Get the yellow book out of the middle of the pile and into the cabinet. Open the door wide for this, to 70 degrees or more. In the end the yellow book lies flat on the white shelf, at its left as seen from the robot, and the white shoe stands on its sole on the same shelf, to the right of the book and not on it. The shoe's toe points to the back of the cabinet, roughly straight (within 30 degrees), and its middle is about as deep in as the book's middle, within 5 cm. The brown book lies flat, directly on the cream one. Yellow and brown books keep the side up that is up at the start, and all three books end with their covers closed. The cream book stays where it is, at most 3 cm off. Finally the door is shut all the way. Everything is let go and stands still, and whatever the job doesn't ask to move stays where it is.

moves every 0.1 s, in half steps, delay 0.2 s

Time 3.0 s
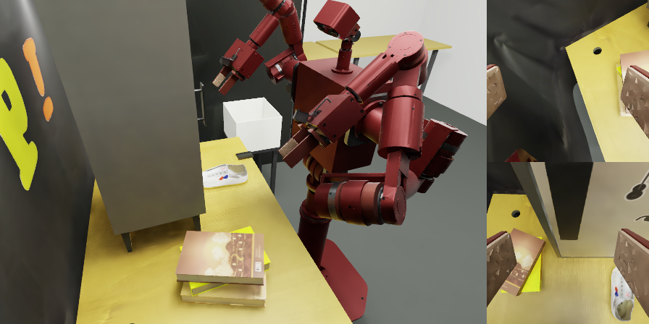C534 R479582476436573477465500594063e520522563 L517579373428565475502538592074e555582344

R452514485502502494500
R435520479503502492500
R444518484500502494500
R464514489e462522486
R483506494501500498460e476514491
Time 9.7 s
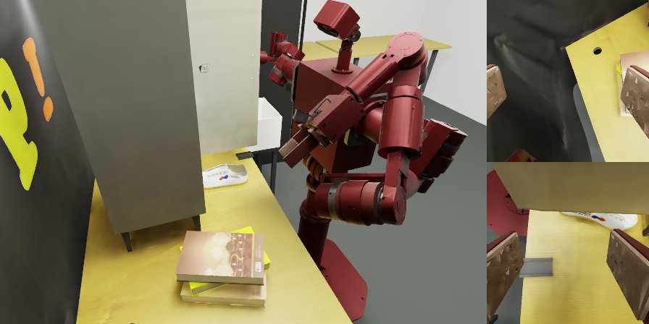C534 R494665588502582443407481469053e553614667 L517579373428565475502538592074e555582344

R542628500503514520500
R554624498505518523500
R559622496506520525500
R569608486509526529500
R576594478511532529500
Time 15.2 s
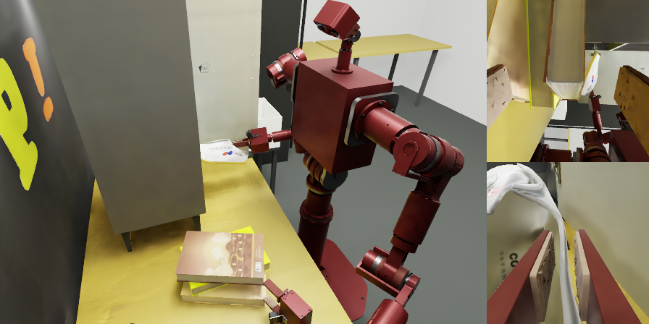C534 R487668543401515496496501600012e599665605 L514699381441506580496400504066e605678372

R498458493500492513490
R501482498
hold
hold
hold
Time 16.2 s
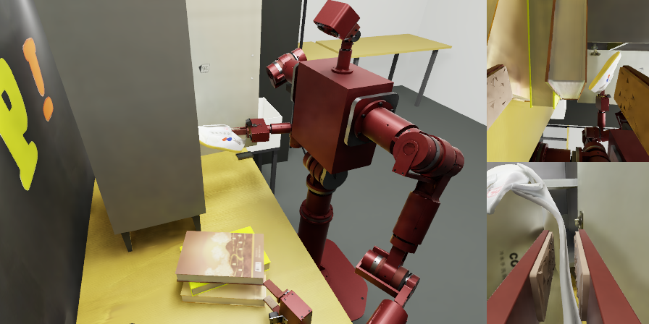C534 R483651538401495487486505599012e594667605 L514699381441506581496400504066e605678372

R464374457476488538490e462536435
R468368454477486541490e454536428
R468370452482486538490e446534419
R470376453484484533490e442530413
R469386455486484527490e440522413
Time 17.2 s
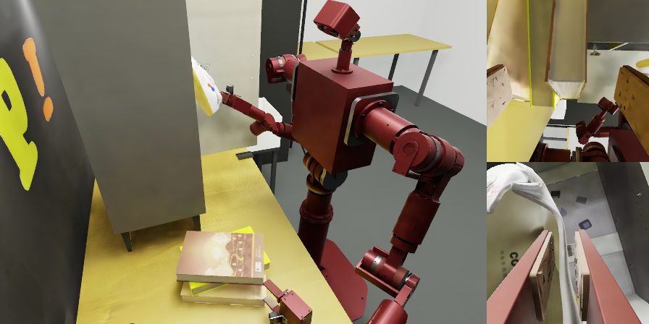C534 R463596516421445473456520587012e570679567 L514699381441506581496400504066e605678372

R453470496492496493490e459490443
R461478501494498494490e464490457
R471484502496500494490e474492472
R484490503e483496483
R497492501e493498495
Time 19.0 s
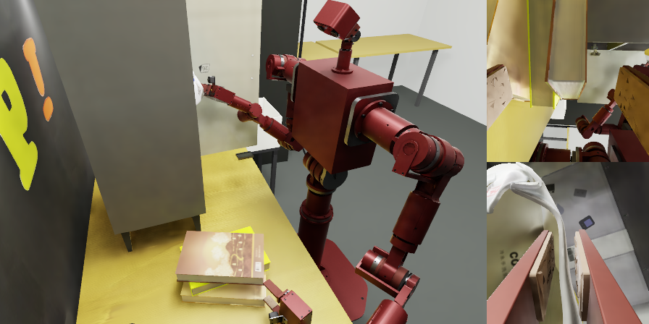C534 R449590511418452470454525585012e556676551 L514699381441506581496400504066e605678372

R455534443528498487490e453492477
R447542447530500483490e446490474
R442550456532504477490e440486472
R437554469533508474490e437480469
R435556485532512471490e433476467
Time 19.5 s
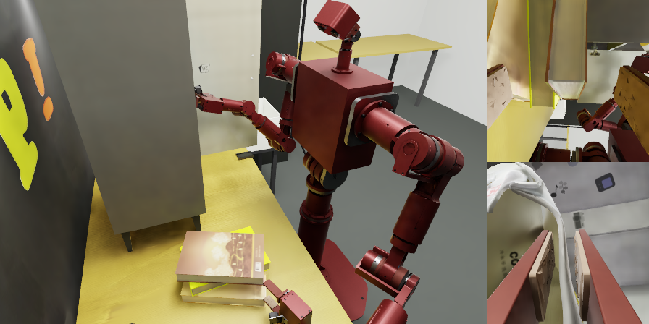C534 R436602497412475460456509590012e544674545 L514699381441506581496400504066e605678372

R437556503529516468490e433472467
R441552523527520467490e435468468
R448548539523524466490e437464469
R458540553519528466490e441460470
R471532562514530467490e444460471
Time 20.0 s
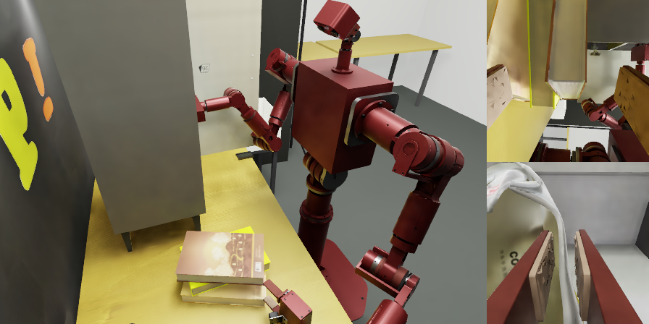C534 R420617499405513473472495596012e528666537 L514699381441506581496400504066e605678372

R483524566509532469490e450460474
R493518566506532470490e456460476
R504512561505530474490e463462480
R510504555503526480490e469468485
R512502543499522485490e477474487
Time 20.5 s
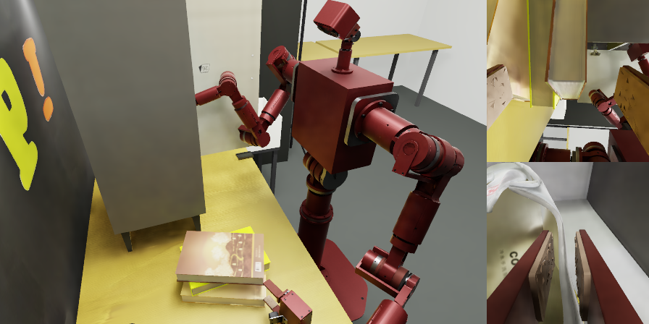C534 R416624516409541502498491600012e515657531 L514699381441506581496400504066e605678372

R510502531498518489490e484480492
R507502517500510494490e489488494
R502500507e496496499
hold
hold
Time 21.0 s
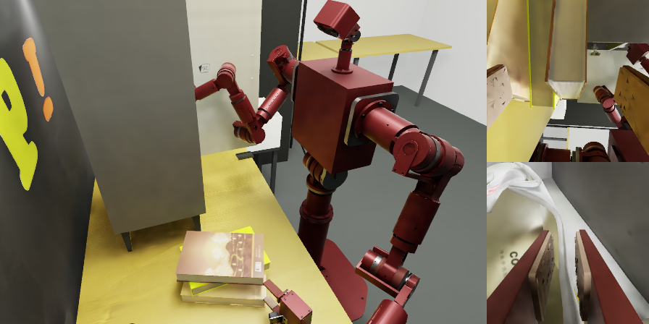C534 R419625524414549514510491599012e511652528 L514699381441506581496400504066e605678372

hold
hold
R500500500500500500536
R500500500500500500536
R500500500500500500519
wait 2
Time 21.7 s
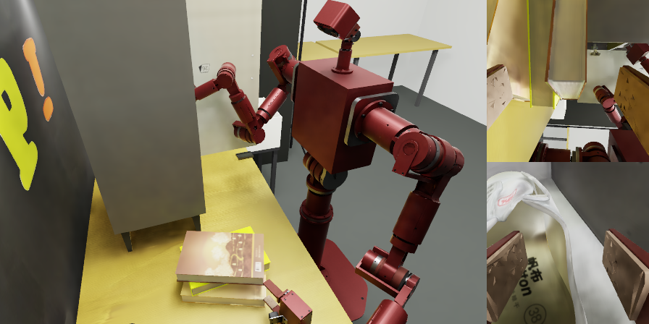C534 R418625523414549514511491599048e511653529 L514699381441506581496400504066e605678372

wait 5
R501498498499500502500e502502501
R498492493498498510500e511512504
R497482484494496521500e522524510
R501474475492494529500e533536516
R508466465487492536500e544542520
R519458454483486541500e553548525
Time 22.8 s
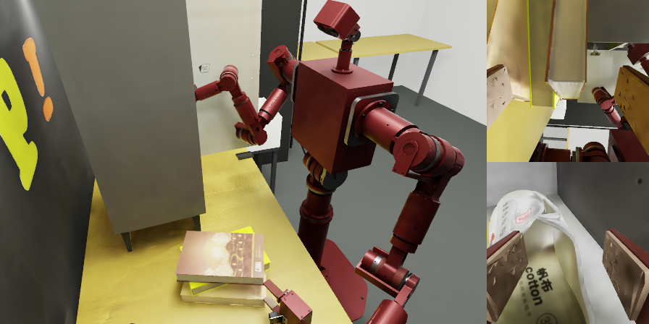C534 R418620520407536510509497600048e516657530 L514699381441506581496400504066e605678372

R536452443480482544500e562550529
R553446436476478544500e568548531
R569444433474474542500e569542533
R580446437472472537500e569538533
R588446445471472532500e568530531
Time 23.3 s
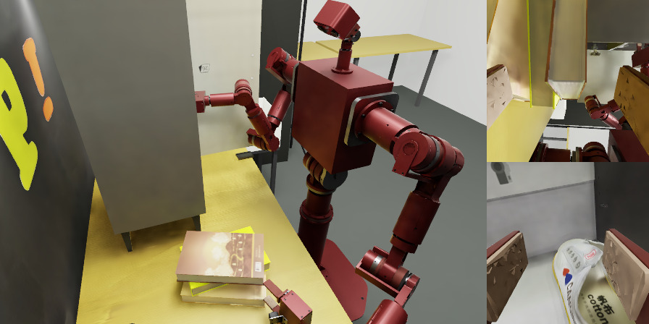C534 R429606505401497489489518598048e531668537 L514699381441506581496400504066e605678372

R589450453473474528500e562524529
R581458463477476523500e553518525
R562468476482480515500e538512518
R537482486488488509500e522506510
R515494495495496502500e509502505
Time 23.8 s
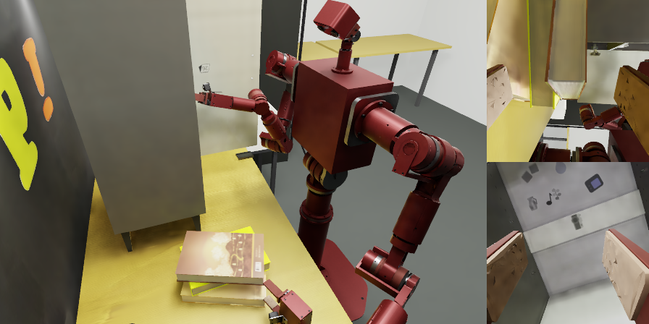C534 R450593494409470471462534586048e544674544 L514699381441506581496400504066e605678372

R504500499
hold
hold
hold
R504506489500496500500e501502504
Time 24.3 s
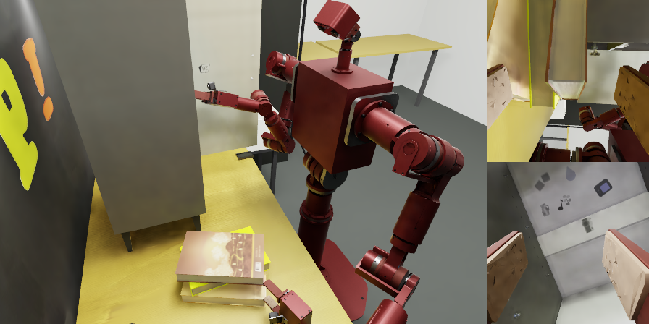C534 R452592493410468470459535584048e547675546 L514699381441506581496400504066e605678372

R514528454498484499500e509508516
R530560415498470495500e521516531
R551594387493458489500e531520545
R573626373488448481500e540524559
R598656376485442471500e550522569
R617678393478442460500e557520578
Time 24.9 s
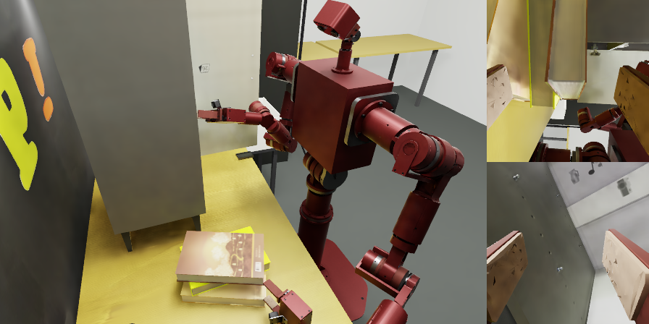C534 R465615467423473442437547562048e555679557 L514699381441506581496400504066e605678372

R631690420472446447500e561514584
R638694454471454439500e564508587
R636692487471464434500e566500589
R627684518472476430500e562492586
R613668541476488432500e561486579
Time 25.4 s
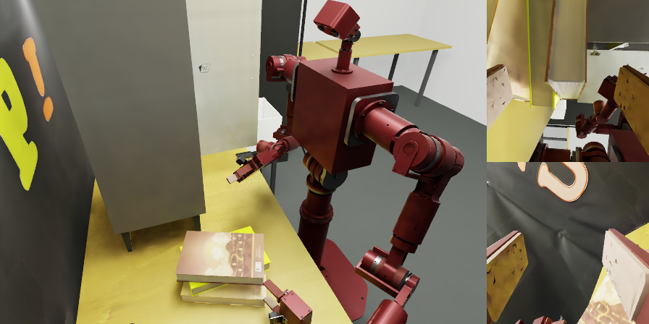C534 R499665453443488418456588518048e569681577 L514699381441506581496400504066e605678372

R597646554481496440500e551484570
R579620558486500450500e540484559
R558590551492502463500e531486545
R533552533497502480500e518490526
R512520513498502493500e507496509
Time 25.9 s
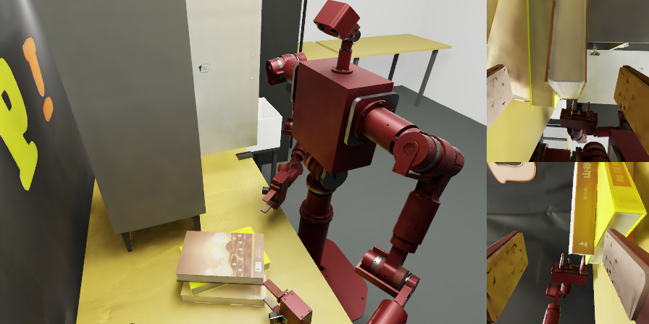C534 R519696465443502418498600504048e579679591 L514699381441506581496400504066e605678372

R501504503
hold
hold
hold
R497500490500500500519 L495500509
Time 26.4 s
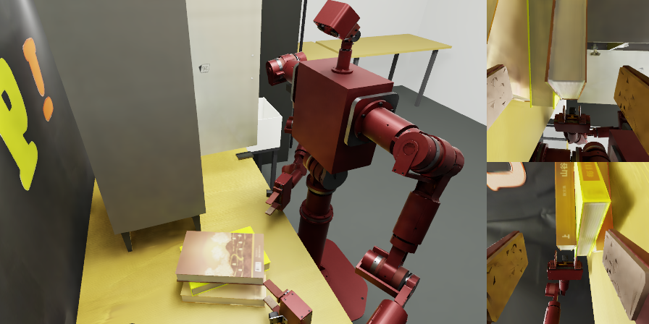C534 R521698466443503418501600503048e581678593 L514699381441506581496400504066e604679373

R493500483501500498519 L487500519
R485502465501500498505 L476500536501498498500
R478504449 L468500548
R472502441500498500500 L467502552
R473502439 L465502549
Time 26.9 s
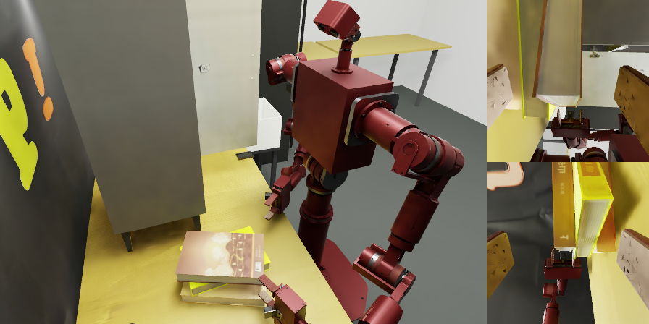C534 R518699460443504418502600503067e579679587 L509698387440505580497400504066e603680376

R472502441 L474502537
R474502442501500498500 L482502526
R481500457 L491500514500498500460
R489498473 L497500503500498500460
R493500489 L500486500503500503460
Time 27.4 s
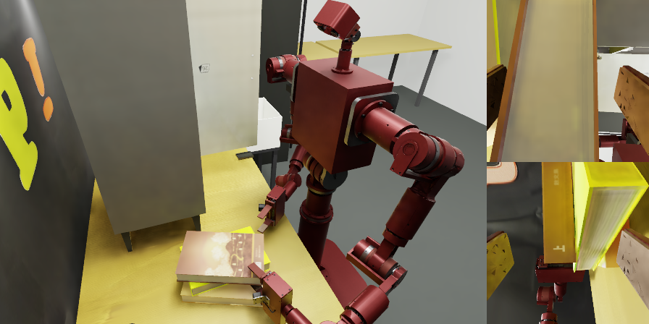C534 R512700445444505418503600504067e573680574 L503699396440506579497400505041e601681382

L500472500507500505461
R489500496502502501500 L505450487507500505461
R480500491503504499500 L509432474502500505462
R467500492503508497500 L514422460
R456500497503510497500 L517420453
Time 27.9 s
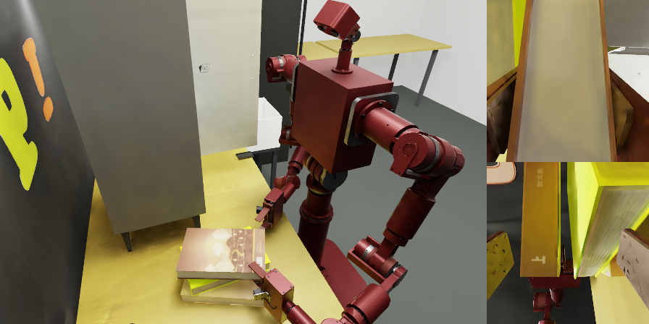C534 R509700443442506418504600505067e572680570 L504690394440501580498400500039e602681381

R451498501503512497500 L512440462
R449500505503514497500 L508462477
R452500504503514497500 L503482491
R452500504503512497500 L501494498
R460500505501510496500
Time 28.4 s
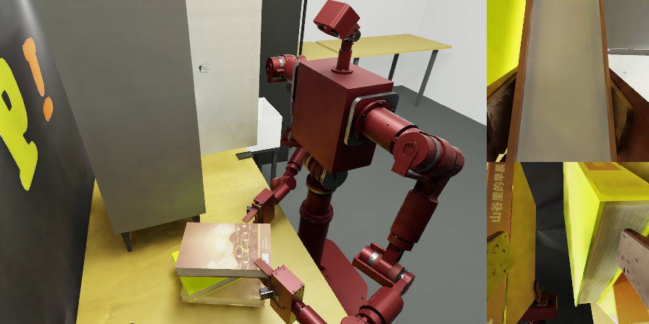C534 R497700444434510426507599508066e573678563 L507678386440502580498400501039e603680376

R469500504501508498500
R495498507
R516500514
R518506521503500499500
R515514529506500496500
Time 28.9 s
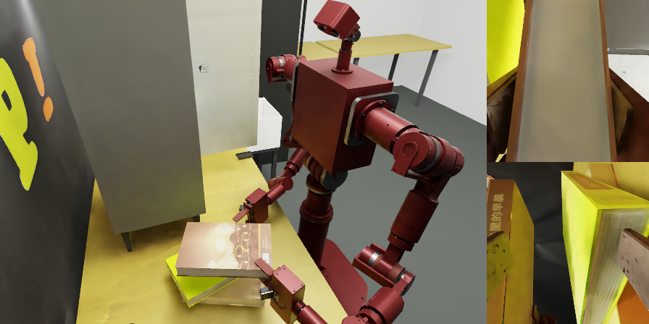C534 R492700445430512430509599508066e575676560 L507678386440502580498400501039e603679376

R499528538510502489500
R486542546514502486500
R486534538510502489500e510500514
R491524526507500492500
R495510513
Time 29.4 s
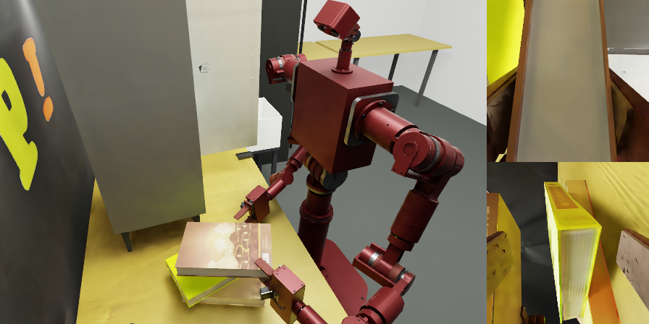C534 R491707455431523432516597517066e580675563 L507677386440501580498400501039e603679376

R498502506
hold
hold
hold
R498504489
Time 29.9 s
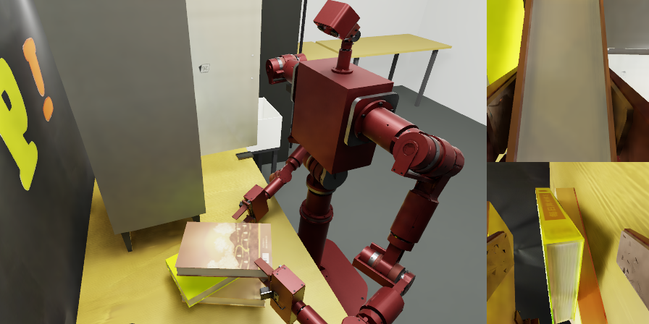C534 R491708456431526432518597518066e579675563 L507677386440501580498400501039e603679376

R494508475502496501500
R489508460
R484506450501496498500
R480500444
R476498442
R483498453
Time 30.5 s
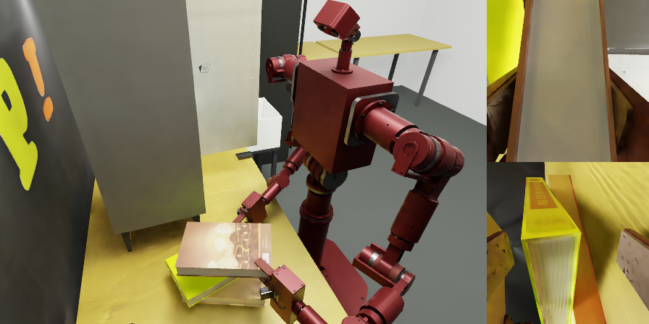C534 R488711445434527430519596520066e574675556 L507677386440501580498400501039e603679376

R487496466
R492496482499500502460
R496496494499500502460
R500500500500500500460
R500500500500500500460
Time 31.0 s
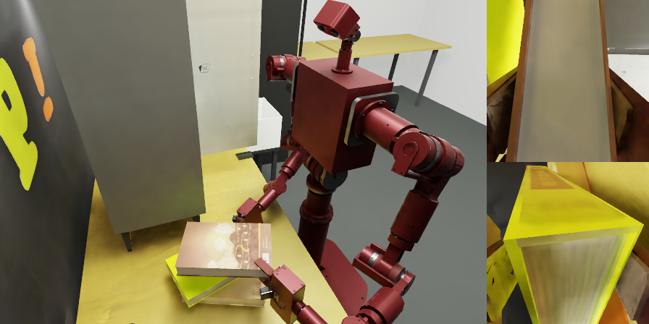C534 R485710439433526430518596519049e569674550 L507677386440501580498400501039e603679376

R500500500500500500460
R501494503497500503490
R502486505494500504490
R504472512490500511490
R505460517483500517490
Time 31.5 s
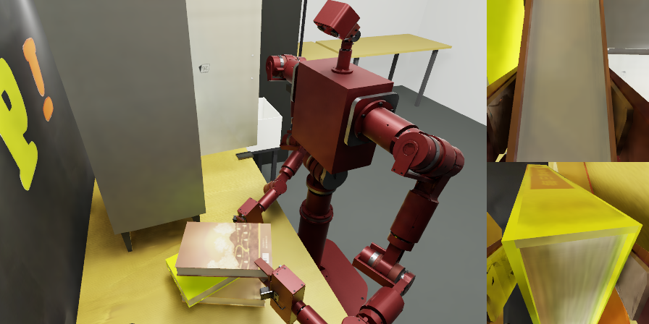C534 R486709439433524430517597518048e568675552 L507677386440501580498400501039e603679376

R510458519482500519460
R517456519482500519460
R518468515487500512462
R513478511491500507462
R506488506494500504462e491506512
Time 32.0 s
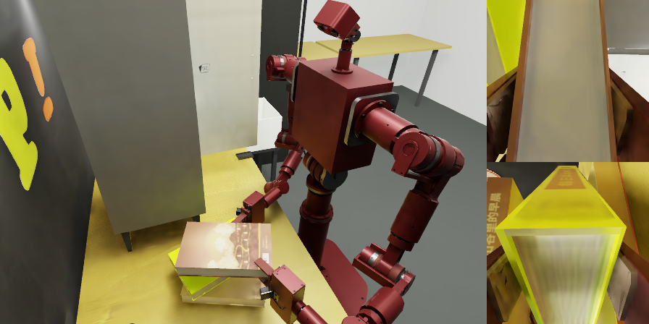C534 R489699444431504428502600503039e565679561 L507677386440501580498400501039e603679376

R501494503
R498496499
hold
hold
hold
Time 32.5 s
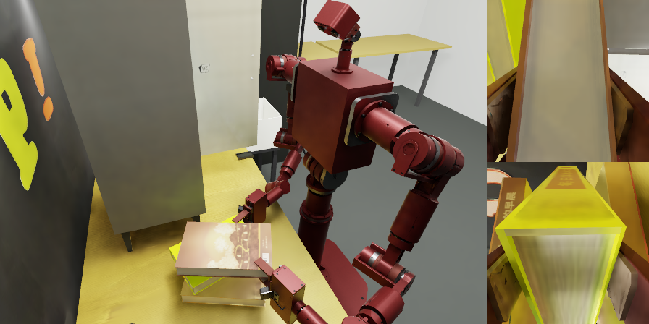C534 R489698444431502427501600502039e563681565 L507677386440501580498400501039e603679376

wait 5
R499498502501496498490
R498496506501490498490
R498496512501478496490
R498492516503468492490
R499486527510462489490
R502482537516460485490
R510466548522464480490
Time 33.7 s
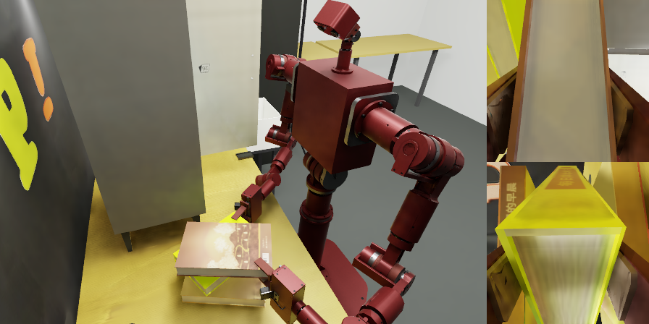C534 R489696447449508414507600505039e554684575 L507677386440501580498400501039e603679376

R518454555527470478490
R529452579531488479490
R536452596534502482490
R546468604524524487490
R551484606513538494490
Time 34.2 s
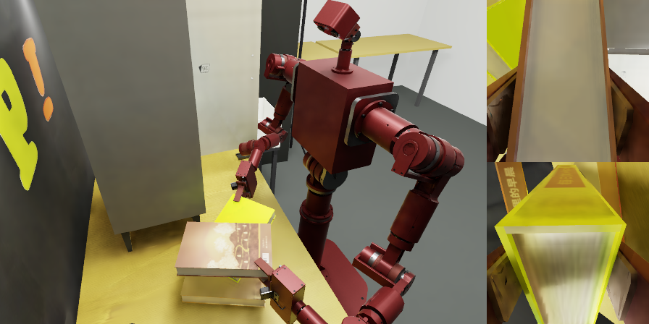C534 R495685465470538413523592532039e553683588 L507677386440501580498400501039e603679376

R553512602506542500490
R551528595501542504490e701410551
R547520587497538509490e681390546 L497512497500502500490
R544504584494534511490 L496522494499504497490
R532470584491530518490 L491548488493510495490
